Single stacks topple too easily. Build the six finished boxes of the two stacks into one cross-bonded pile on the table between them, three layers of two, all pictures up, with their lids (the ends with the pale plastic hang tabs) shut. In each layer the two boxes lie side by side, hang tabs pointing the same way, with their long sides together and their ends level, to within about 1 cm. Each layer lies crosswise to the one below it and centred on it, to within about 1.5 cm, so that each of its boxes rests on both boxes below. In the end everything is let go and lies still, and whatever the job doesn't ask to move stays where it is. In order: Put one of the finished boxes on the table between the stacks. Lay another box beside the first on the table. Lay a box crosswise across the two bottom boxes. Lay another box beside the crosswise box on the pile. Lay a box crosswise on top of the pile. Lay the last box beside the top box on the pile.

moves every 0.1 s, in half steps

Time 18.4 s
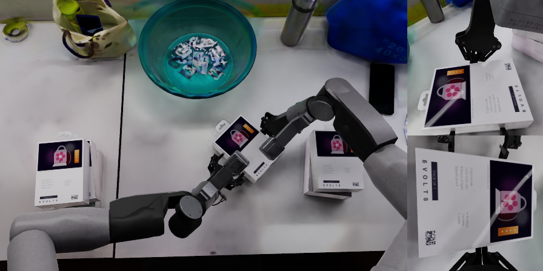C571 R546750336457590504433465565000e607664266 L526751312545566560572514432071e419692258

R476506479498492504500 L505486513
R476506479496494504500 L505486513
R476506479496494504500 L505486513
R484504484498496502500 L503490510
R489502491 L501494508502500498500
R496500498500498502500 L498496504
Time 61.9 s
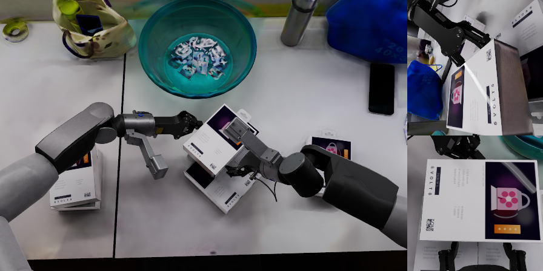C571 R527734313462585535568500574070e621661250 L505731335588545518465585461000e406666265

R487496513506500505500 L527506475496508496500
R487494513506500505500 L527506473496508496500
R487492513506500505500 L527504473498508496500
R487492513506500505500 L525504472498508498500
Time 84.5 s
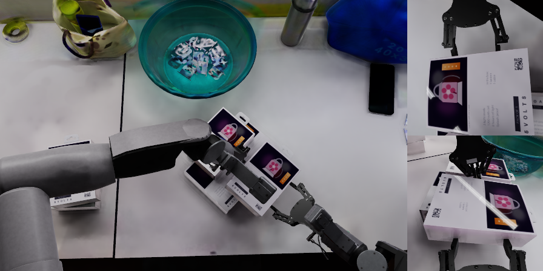C571 R556737289438544565566486573071e632645209 L532733309540591509438534429000e428656279

R481488508506496505500 L515508471496508498500
R481488508506498505500 L517508472496508498500
R481486508504498504500 L517508472496506498500
R483486508503498506500 L517508472496506498500
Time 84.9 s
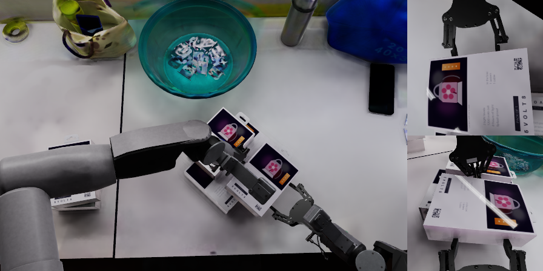C571 R555738289438545565566485573071e632646211 L532735309540591509438535429000e428657279

R483486508505496507500 L517508472494506497500
R481486508506496505500 L517508472494506497500
R481486508506498505500 L517508472496508498500
R481488508506498505500 L517508472496508498500
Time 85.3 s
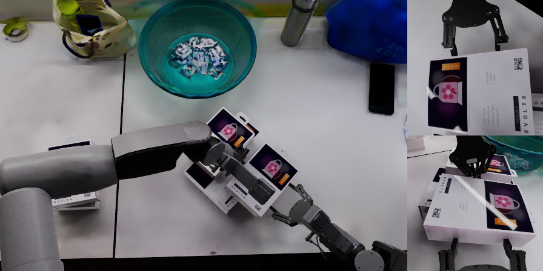C571 R556740289438544565566485573071e632647213 L532736309540591509438534429000e428658279

R481484508503498506500 L517506472496508498500
R481480508503496506500 L517502472494506497500
R481478508506496505500 L517502472494506497500
R483478508506496505500 L515502471496506498500
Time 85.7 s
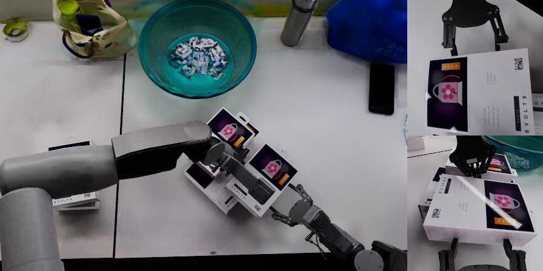C571 R556740289438544565566486573071e632647213 L532737309540591509438534429000e429658279

R481480508506498505500 L517500472496506498500
R481480508506498505500 L517500472496506498500
R481480508504498504500 L515500469494506497500
R481478508503496506500 L515500471494506497500
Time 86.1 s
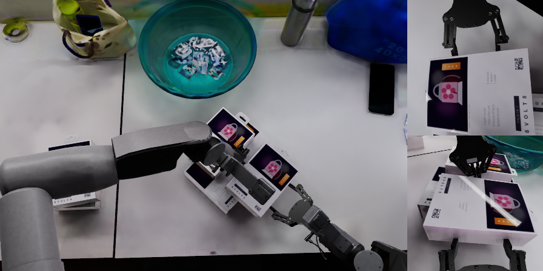C571 R556741289438545565567486573071e632647214 L532737309540591509438534429000e429658279

R481478508503496506500 L515500471496506498500
R481478508506496505500 L515500471496508498500
R481478508506498505500 L515500471496508498500
R481478508506498505500 L515500471494506497500
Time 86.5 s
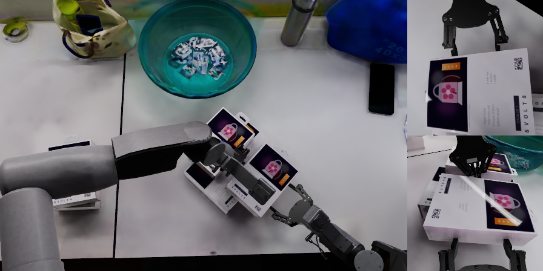C571 R556741289438544565566486573071e632647213 L532737309540591509438535430000e429658279

R481478508506496505500 L515500471494506497500
R481478508506496505500 L515500471494506497500
R481478508506496505500 L515500471496506498500
R479482506506498505500 L513500469496508498500
R476484503506500505500 L512498467496510498500
R480488502504500504500 L507500477496508498500
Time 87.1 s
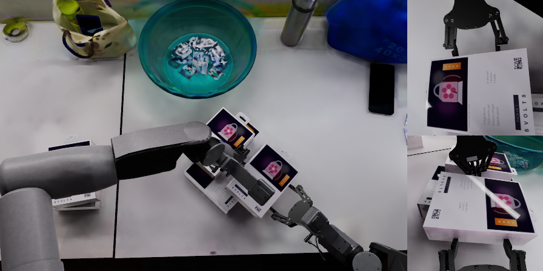C571 R556741289439544566567485573071e632647214 L532737309541591509438535430000e428658279

R484488500502500504500 L501502486496504500500
R490490501502500502500 L496502496498500500500
R492492501500500500500 L492502503500498502500
R494494501 L491490505
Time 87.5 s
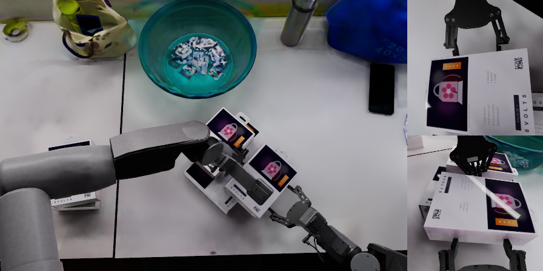C571 R555741288439545566568485572071e632647214 L531737309541591509438535430000e428658279

R498494504 L491478505
R500496504 L491474507
R499496506 L491472509
R497496506 L491470509
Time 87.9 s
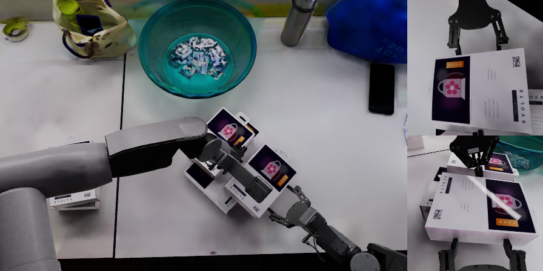C571 R554741288439545566567485572071e632647214 L530732309540591508437534430000e427655279

R497496506 L493466511
R498496504 L495472510
R493496507 L493474509
R489496511 L491472507
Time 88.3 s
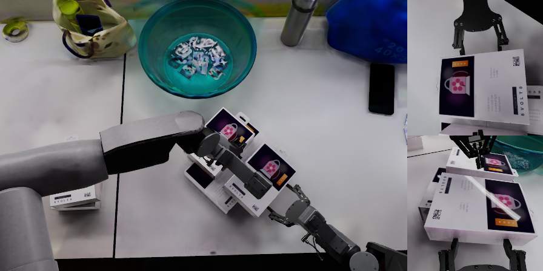C571 R554741289439545566568485572071e632648215 L529727311540591508437534430000e425652279

R489498511 L493470509
R484498514 L495468508
R480498518 L495468508
R485496512 L497478506
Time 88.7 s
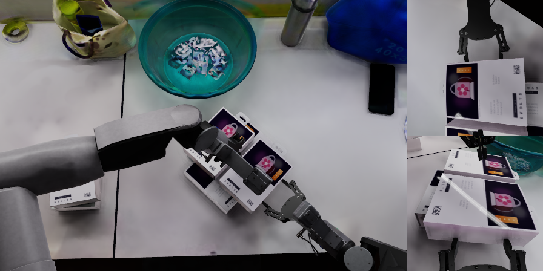C571 R551741291440545566568485572071e632649218 L528722311540591508437534430000e425650279

R487496511 L498490504
R487500513 L498496502
R487498513 L498496502
R489498511 L498496502
